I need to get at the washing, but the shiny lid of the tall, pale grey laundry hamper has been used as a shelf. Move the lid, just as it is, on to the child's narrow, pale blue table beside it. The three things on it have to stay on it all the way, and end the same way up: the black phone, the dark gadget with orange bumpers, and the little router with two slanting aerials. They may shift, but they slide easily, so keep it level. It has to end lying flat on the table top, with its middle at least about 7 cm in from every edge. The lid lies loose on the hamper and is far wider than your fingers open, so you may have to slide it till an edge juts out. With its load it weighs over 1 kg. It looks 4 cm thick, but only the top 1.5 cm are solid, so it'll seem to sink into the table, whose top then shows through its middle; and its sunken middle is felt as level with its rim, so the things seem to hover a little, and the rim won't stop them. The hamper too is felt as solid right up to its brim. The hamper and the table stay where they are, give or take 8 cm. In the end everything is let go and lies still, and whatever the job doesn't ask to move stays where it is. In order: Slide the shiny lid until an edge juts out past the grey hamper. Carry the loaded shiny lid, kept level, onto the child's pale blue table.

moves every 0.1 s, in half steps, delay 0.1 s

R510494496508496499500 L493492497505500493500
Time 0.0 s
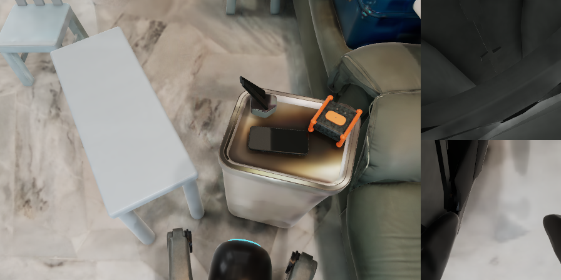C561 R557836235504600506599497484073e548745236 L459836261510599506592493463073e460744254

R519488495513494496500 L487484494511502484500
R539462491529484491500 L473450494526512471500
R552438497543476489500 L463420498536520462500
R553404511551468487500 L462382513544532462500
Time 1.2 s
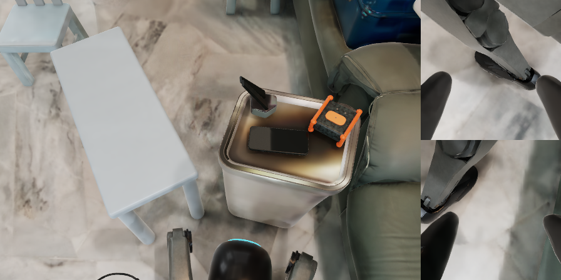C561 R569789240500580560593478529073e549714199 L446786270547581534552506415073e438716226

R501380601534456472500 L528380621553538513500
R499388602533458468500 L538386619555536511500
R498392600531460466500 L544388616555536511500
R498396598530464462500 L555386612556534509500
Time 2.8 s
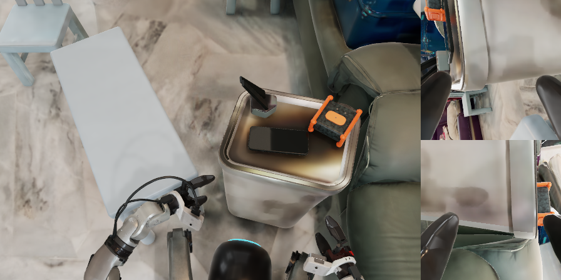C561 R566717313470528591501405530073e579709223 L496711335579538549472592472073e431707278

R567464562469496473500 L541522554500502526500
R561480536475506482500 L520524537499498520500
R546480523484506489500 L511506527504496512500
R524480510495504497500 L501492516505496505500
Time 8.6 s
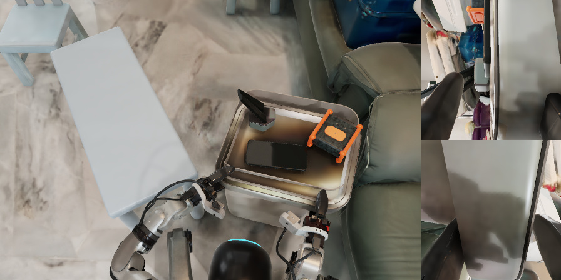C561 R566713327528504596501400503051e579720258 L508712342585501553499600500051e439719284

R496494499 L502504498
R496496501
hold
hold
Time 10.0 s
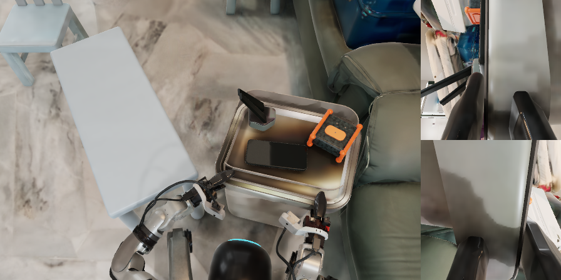C561 R565712326527501596501400501019e579720258 L509713342585501553499600499014e439720284

R500500500500500500490 L500492500504500499490
R500494500504500499490 L500488500506500499490
R500482500506500497490 L500478500510500498490
R500472500510500496490 L500468500512500498490
R500466500508500497490e493514497 L500460500510500496490
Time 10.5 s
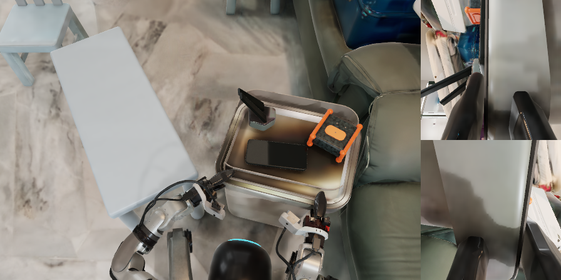C561 R565712327527501596501400501019e579720258 L509712342585501553499600499014e439720284

R500460498510500496490e493516497 L500456500510502496490
R504458499512502496490 L500460500509502494490
R504460499511502494490 L500464500509500494490
R504464497511502494490 L500468500509500494490
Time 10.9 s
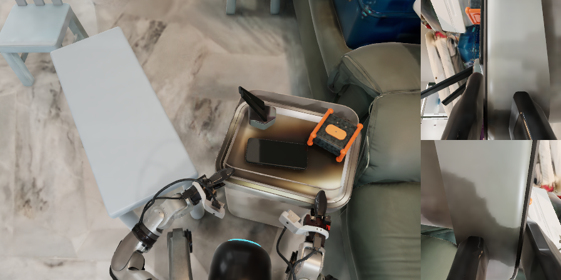C561 R565710327527503596502400503019e578722257 L509710342585503553497600500014e439719285

R504466497513502496490e498504500 L500468500509500492490
R504468497513502496490e498504498 L500470498509500492490
R504468497513502496490 L500470498509500492490
R504468499513502494490 L500470500509500492490
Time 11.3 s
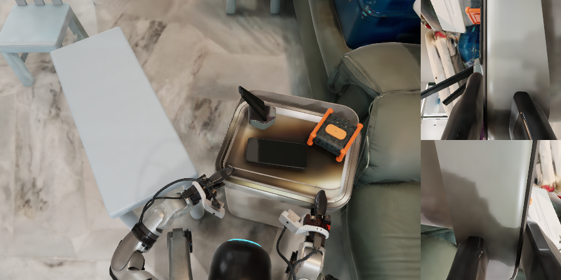C561 R565710327527504596503400503019e578722257 L508710342585503553497600500014e439719285

R504470499513502494490 L500474500509502492490
R504472499513500496490 L500476500507502493490
R504474497513500496490 L500478500507500493490
R504476499512502496490 L500482500505500495490
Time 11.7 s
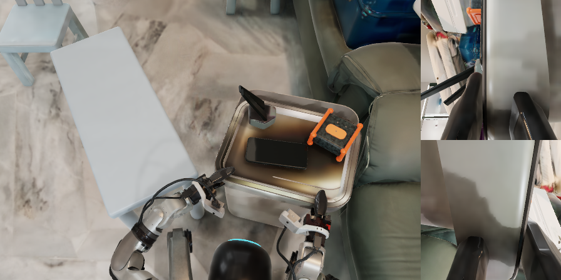C561 R565709327526503596501400502019e578722258 L508708342585502553497600501014e439718285

R502478500510502496490 L500486500503500495490
R502486500506502497490 L502494500
R502496498
L502504500
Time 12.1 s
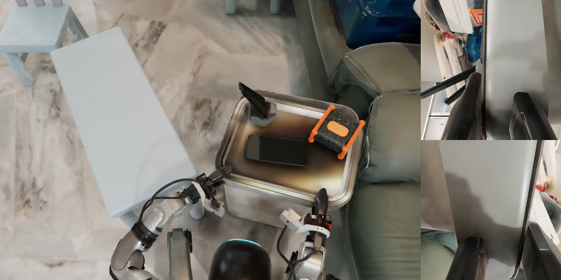C561 R565706327527499596500400499019e578722258 L508706342585499553499600504014e439718285

L502504500
R488498502500496500490 L487504494498496500490
R475496506500492500490 L472502490500494500490
R444494515500484500490 L436500482500484500490
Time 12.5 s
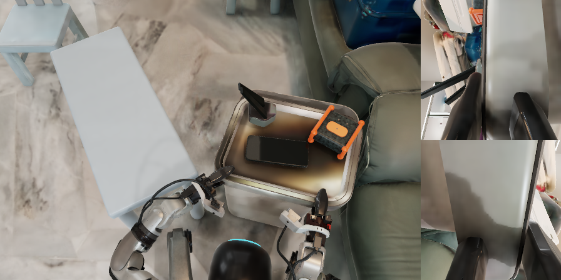C561 R564707327526499597500400499019e577722259 L507707342584499554499600503014e438718284

R420492519502478502490 L411496476502478500490
R395494526502470502490e455532546 L387492468502470502490
R385496525502466500490e447534547 L378488464504466501490
R375490529504464499490 L374484460506464501490
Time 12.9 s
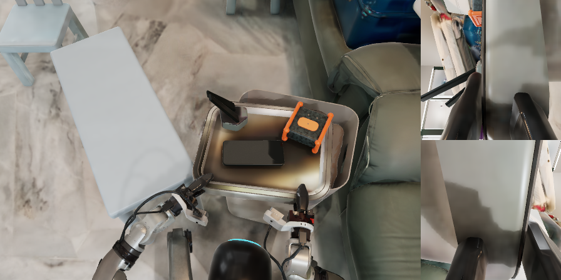C561 R550707331512501599500400501020e572725265 L491708337576500565499600501014e430715270

R371486528506464499490 L372478461508464501490
R365486529506464501490 L370478461509464503490
R363494529504462501490 L371486459505462503490
R359500530500462500490 L373494458503462504490
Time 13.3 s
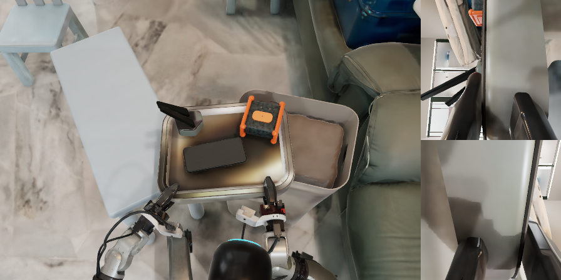C561 R527705336490498600501400498020e561728274 L469706329560498580500600503014e427715250

R359506528498462500490 L376500460498462502490
R356506526496462499490 L380504459498464502490
R356508524496462499490 L382504459496464503490
R354512522496462499490e422492521 L384510461496464503490
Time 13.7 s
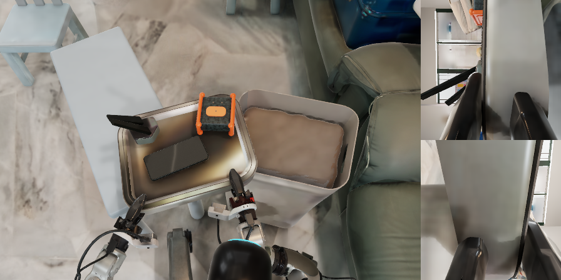C561 R504704341470496595502400496020e549728281 L449705322542496591499600505014e431716237

R354516522496462499490 L386514460496464503490
R389554515496470499490 L412554470496472501490
R420588507496478499490 L439588478496482501490
R457604499494486501490 L468608489494490501490
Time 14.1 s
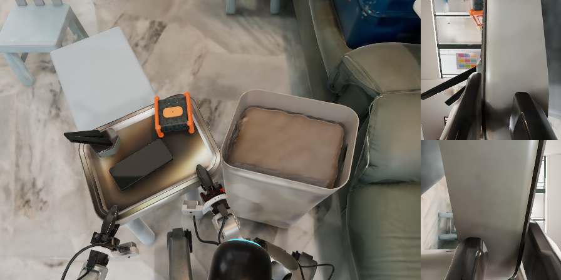C561 R483709345453495588502400495020e538728283 L432709316525496597497600505014e435718231

R471604497492490501490 L480608491492494499490
R483572493494494503490 L488578492494496501490
R485548494496496503490 L490554491
R487526494494496503490 L490532491496498499490
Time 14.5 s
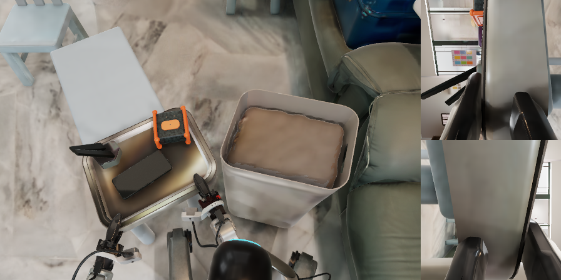C561 R481725345451497587500400497020e537733278 L430724316523498597497600503014e439725232

R487520494492496501490 L491524493491498497490
R489516494488498500490 L493518493489498496490
R489514494486498500490 L493514493487498494490
R488512492486498500490 L493514493489498494490
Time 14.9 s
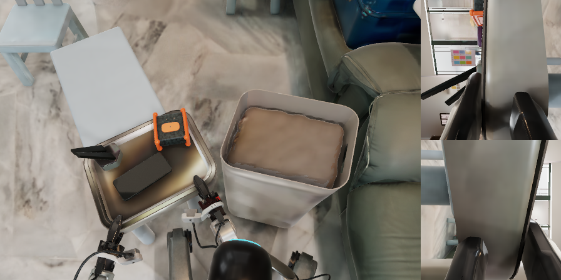C561 R481727345450498587499400497020e537733277 L430727316523498597498600502014e439726233

R488514492488498502490 L495514493489498498490
R488514492488496502490 L495514493491498497490
R487514492488496502490 L495514493492498499490
R487514492488496502490 L495514493492498499490
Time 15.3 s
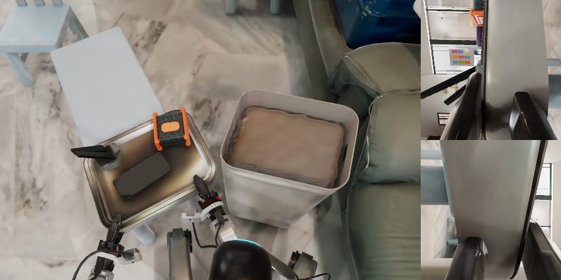C561 R481727345450498587499400498020e537733278 L430727316523498597499600502014e439725233

R487514492488496502490 L492514491492496499490
R489514494490498502490 L495514493492498499490
R491514493492498499490 L495512495494498499490
R493512495494498499490 L495510497494498499490
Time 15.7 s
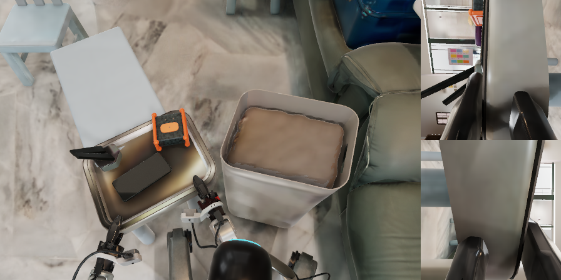C561 R480728345450500587500400500019e537733278 L430727315522500597500600500014e439724232

R495508497 L498508498
R495506497 L500506498
R498504498 L500504500
R498504498 L500504500
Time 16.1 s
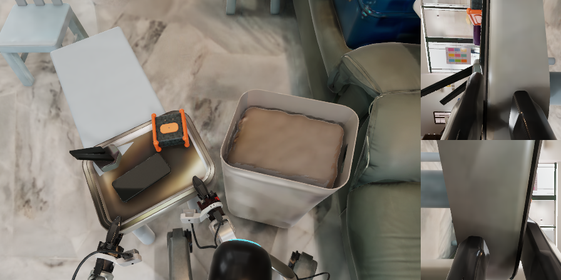C561 R480728345450501587500400501019e537733278 L429728315522501598500600499013e439724232

R498504498 L500504500
R498504498
R498504498
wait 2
R500506498 L500506500
R500510500 L500510500
R500512500 L500512498
R500514500 L500512500
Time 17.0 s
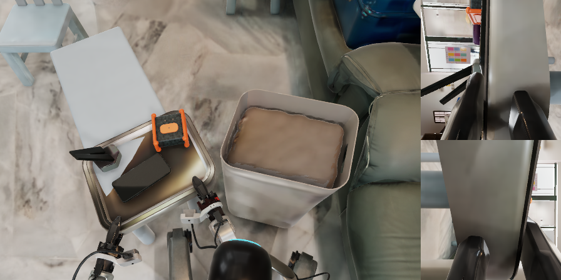C561 R480728345450501587500400501019e537733278 L429728315521501598500600499013e439724232

R500512500498500500524 L500510500498502500530
R502510500498500500524 L502508500498502500530
R502508500498500500519 L504506499498502500523
L506508499496502501505
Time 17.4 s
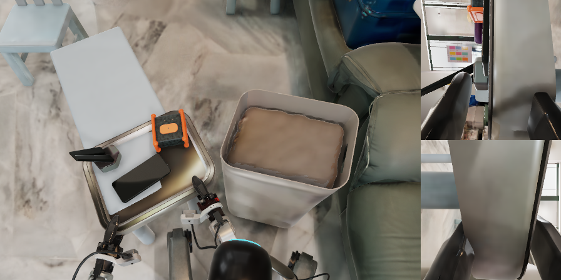C561 R480730345450502586500400503041e537733277 L428728315520500598501600500041e439724232

L506508499
L506508499
L504508499
R505498491500500500513 L502506488498502500512
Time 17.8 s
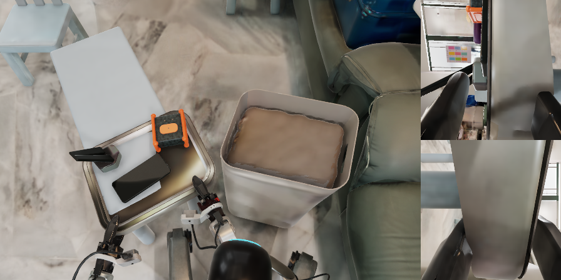C561 R480730345450502586500400502041e537733277 L428729315521500598500600499042e439724231

R510500484500500500513 L498504476500502500512
R518498464502500500519 L490500453500500500520
R524494451504500499513 L483498436500498502514
R527490443504500499514 L482496426500500502514
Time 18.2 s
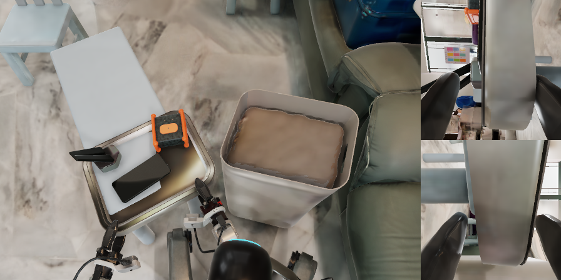C561 R483731341450503587500400504061e540735275 L428730310521502598500600498062e440723229

R525486441504498499509 L481496424502500502508
R518486452504498499505 L486496440
R514488463 L488498453
R505490479 L494498475
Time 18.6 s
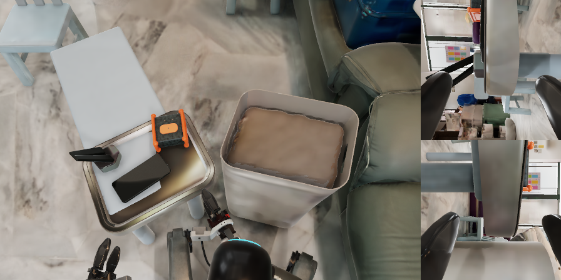C561 R487731333450503586500400503072e546738270 L426730298521501598500600499072e442720224

R502496489 L494498487
R499496496 L495498495
L495500495
L495498495
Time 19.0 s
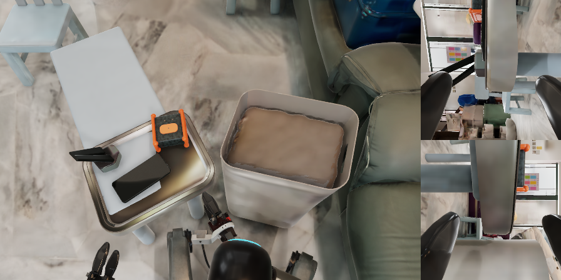C561 R487730331449502586500400503072e547738269 L425730296522501598500600499072e443719223

L495500497
hold
hold
hold
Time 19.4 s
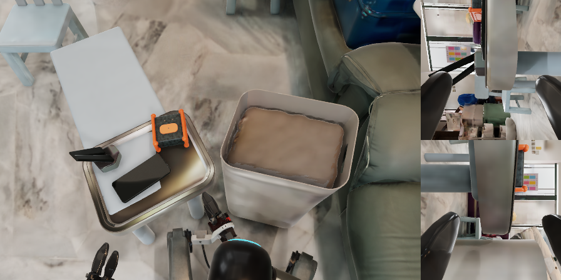C561 R487730331449502586500400502072e547738269 L425730296521501598500600499072e443719223

hold
hold
hold
hold
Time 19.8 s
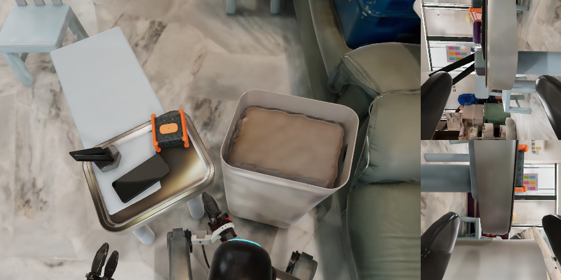C561 R487730331449502586500400502072e547738269 L425730296521501598500600499072e443719223

hold
hold
hold
hold
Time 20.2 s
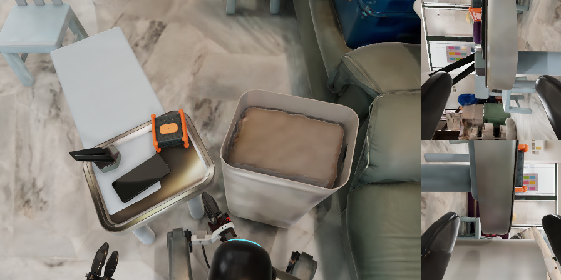C561 R487730331449502586500400502072e547738269 L425730296521501598500600499072e443719223

hold
hold
hold
hold
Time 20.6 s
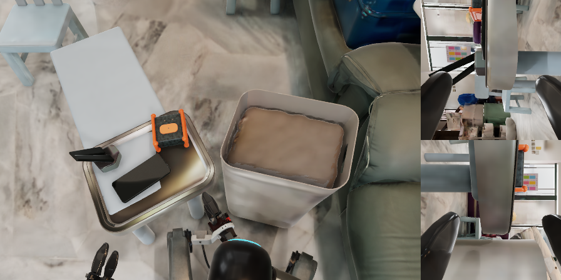C561 R487730331449502586500400502072e547738269 L425730296521501598500600499072e443719223

done
